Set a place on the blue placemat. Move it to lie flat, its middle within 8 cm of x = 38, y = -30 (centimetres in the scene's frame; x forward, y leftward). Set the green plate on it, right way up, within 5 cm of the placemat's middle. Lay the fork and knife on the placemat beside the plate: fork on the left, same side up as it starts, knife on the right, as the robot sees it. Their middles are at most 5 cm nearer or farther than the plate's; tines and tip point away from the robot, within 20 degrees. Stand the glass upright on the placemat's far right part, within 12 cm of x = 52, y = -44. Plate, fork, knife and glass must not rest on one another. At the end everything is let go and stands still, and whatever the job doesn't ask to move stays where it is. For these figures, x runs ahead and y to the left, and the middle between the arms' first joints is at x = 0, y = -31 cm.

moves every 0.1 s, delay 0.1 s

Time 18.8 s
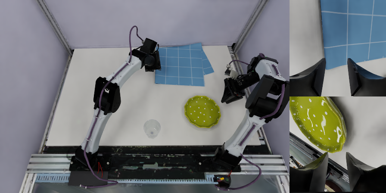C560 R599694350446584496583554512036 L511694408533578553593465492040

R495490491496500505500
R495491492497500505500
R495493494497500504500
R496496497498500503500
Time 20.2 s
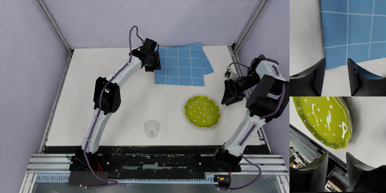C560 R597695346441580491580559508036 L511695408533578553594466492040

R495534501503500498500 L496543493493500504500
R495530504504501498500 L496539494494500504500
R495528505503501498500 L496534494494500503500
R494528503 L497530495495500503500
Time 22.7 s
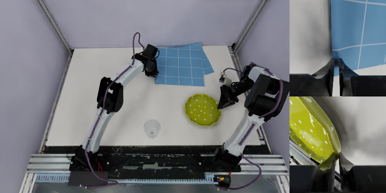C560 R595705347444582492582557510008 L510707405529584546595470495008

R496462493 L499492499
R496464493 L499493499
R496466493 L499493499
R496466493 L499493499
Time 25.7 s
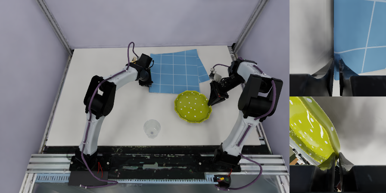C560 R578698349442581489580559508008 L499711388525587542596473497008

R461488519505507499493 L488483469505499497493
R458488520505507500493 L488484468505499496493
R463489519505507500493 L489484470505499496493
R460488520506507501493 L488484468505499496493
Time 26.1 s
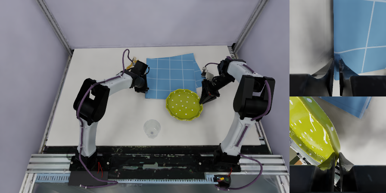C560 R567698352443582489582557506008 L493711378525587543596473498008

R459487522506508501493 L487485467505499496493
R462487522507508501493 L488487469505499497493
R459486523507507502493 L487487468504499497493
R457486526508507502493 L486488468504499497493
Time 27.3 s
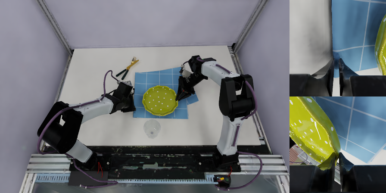C560 R537698358445583491584555497008 L476709348525585546596472500008

R483502528510503503493 L487498482
R486501527511503504493 L488500485
R489501526512502504493 L488500486
R491501526512502504493 L489500488
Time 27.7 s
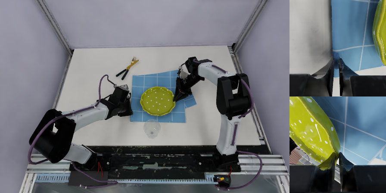C560 R534701358445583490584554495008 L473708343526585546596471500008

R491502523511502503493 L490499489
R492503520509502503493 L490500489
R492505519508502503493 L491500489
R492505518508502503493 L491501488
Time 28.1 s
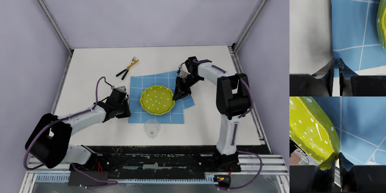C560 R534702360445583492583555496008 L470708341525584547596471501008

R492503518508502503493 L493501490
R492501518509501503493 L494501492
R492499518509501503493 L496501493
R492498518509501503493 L496502493
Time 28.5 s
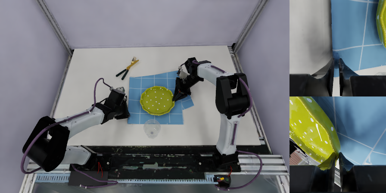C560 R534704360445583492583555495008 L469708340525584548596471501008

R492498518509501503493 L496502493
R492498517509501503493 L496502493
R493498517508501503493 L498501495
R494498514507501502493 L500500498
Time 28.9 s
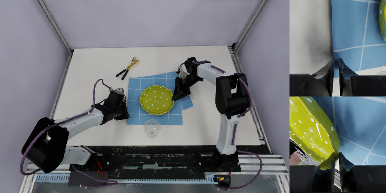C560 R533704361445583494583555496008 L468709339525584548596471501008

R496498511506501502493
R497498508504501502493
R498498505503500501493
R499497502
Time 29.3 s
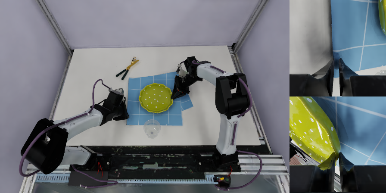C560 R532704364443582498582556498008 L468709338526584547596471500008

R500497501
R500497500
R500497500
R500497500
R500497500
R500497500
R500497500
R500497500
R500497500
R500498500
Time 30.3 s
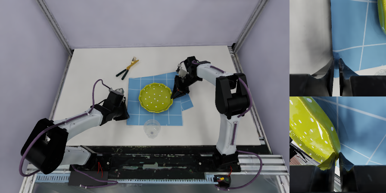C560 R532704364443582499582557498008 L468709338526584547595470500008

R500503500 L500500500500499500519
R501508500 L500500500500499500519
R502513500 L500487500500499500517
R502518500 L500475499
R502517500 L499463502
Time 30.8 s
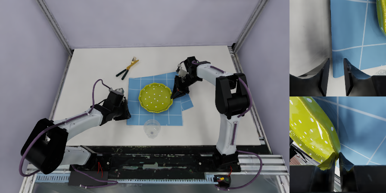C560 R532705364443582499582557498008 L468708338526584547595470500026

R502515500 L499454507
R502513501500500500523 L496464519501504503509
R502512501500500500523 L490479528500509507509
R504513500499500499520 L487492527499511508507
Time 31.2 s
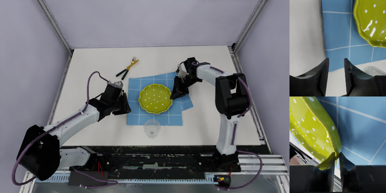C560 R531705364441580499580559499019 L469696343528581551595468497031

R511510501499501495500 L488500531498514509500
R514504500499501494500 L489500532499516509500
R515497500499501494500 L491498539501518509500
R516495500499501494500 L493497532501515507500
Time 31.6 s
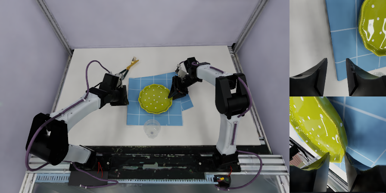C560 R530704364438579499579562499030 L465695354527583548596476488034

R517489501500501494500 L493497532501515507500
R518483503502500494500 L492498533501516507500
R519478503502500494500 L491497540501517507500
R518479503503500494500 L492499532500514506500
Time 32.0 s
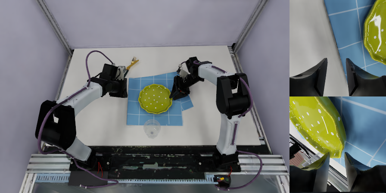C560 R532702363438578497579562497030 L463695366528584547595482474034

R521481501504501492500 L492499530500514506500
R524484498505501490500 L492499530500515507500
R528485497505502488500 L491498538500517507500
R527490497505502488500 L492500531500514506500
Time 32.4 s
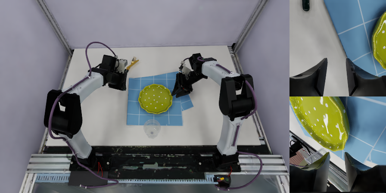C560 R535695363438578499578562499030 L461695379530584546592489462034

R535495494506503484500 L491501529499514506500
R542501490507503481500 L491502528498515507500
R549503486508504479500 L491499536499516507500
R545504490507504480500 L492501529499513506500
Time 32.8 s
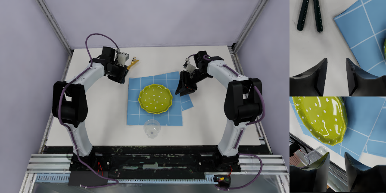C560 R540690362441581506581559501030 L459694391530584545587495450034

R546504492509504480500 L490503525498514506500
R547505493510504479500 L491503525497515506500
R551506490510505477500 L491501534498516507500
R545505494509504479500 L492503525498513505500
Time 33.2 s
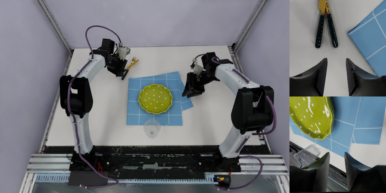C560 R549688358449585513586551503030 L456694404531584544580502440034

R549502496511505478500 L491506517496512505500
R554503494512505477500 L492506514495512505500
R555504492511506477500 L494502517496512505500
R559500492512506475500 L495504507496508503500
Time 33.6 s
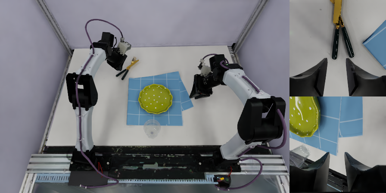C560 R558686354459588524591541505030 L454694415531585543572509432034

R560499493513506474500 L496508492493505502500
R557501493511506475500 L497507485492503501500
R557502492510507476500 L499504488494502500500
R553501494509506477500 L500502491495501499500
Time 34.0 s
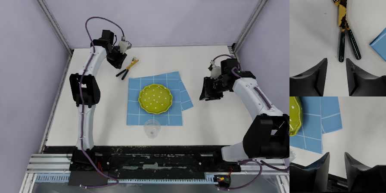C560 R570683350472589536596528505030 L453695417530586541569510428034

R550502494508506478500 L500501493496501499500
R546502495507506480500 L500501495497500499500
R538503498505505482500 L500502497
R535504499504505484500 L500503498
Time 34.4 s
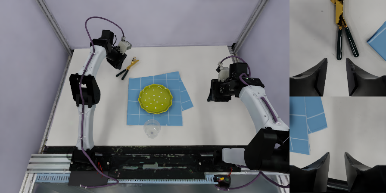C560 R578682348483588545598517504030 L453694416531587538568508427034

R532504499503505485500 L500503499
R532505498502506485500
R531503498502506486500
R530503498502506486500
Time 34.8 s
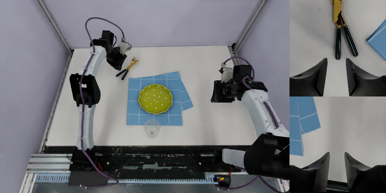C560 R582681347487586549599512505030 L453696415531588537568507427034

R530503498502506486500 L500498501
R530504498502506486500 L500498501
R527504499501506487500 L500498501
R525505500500506488500
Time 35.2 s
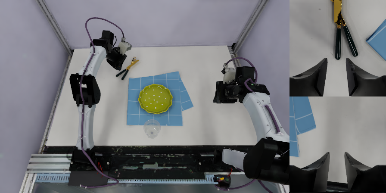C560 R585681346490585551600509504030 L453696415531588537568507427034

R522505500499506489500
R521505500499506490500
R521506500499506490500
R521506500499506490500
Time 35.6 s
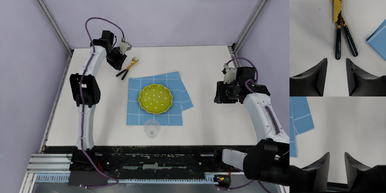C560 R585681346491585552600508504030 L453696415531588537568507427034

R519505499499505491500
R516503500499504492500
R512501500499503494500
R508501500499503496500
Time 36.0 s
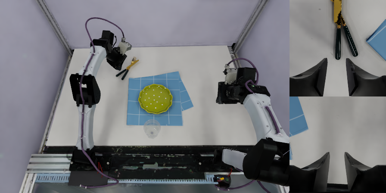C560 R589682346497585552600503502030 L453696415531588537568507427034

R505501499499502498500
R502501500
hold
hold
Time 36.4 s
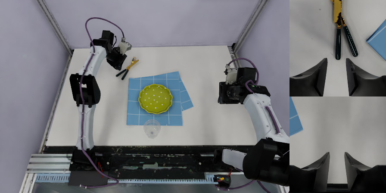C560 R591682346501585552600499500030 L453695415531588537568507427034

hold
hold
hold
hold
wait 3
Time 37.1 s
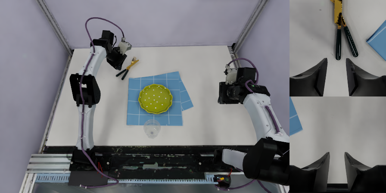C560 R591682346501586551600499500030 L453695415531587537568507427034

hold
L499513500497502501500
L498526500495504501500
L498535499493505502500
L498544496491505502500
L498543492490504502500
L499536491491504501500
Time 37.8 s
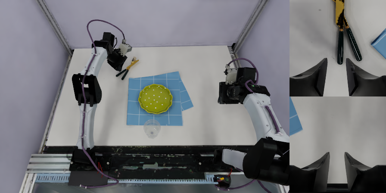C560 R591682346501586551600499500030 L452702417531589534567505426034

L500529492492503501500
L500527493493503501500
L500523493494503501500
L500519492494503501500
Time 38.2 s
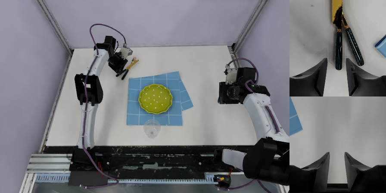C560 R591682346501586551600499500030 L452708416530590530566503425034

L500514493495503500486
L500513493495503500486
L500513493496503500490
L500513493496502500500
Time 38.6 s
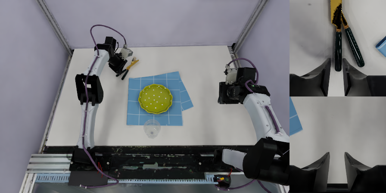C560 R591682346501586551600499500030 L452709416530591529566502425021

L500511494496502500500
L500511494496501500500
L500509495497501500485
L500503497498500500485
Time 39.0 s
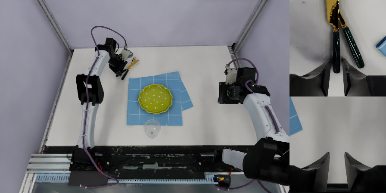C560 R591682346501586551600499499030 L452711415531591527565500424021

L499504498499500501490
L499503498499500501493
L499503498499500501493
L499503498499500501493
L499488501502500500490
L500474503505500500490
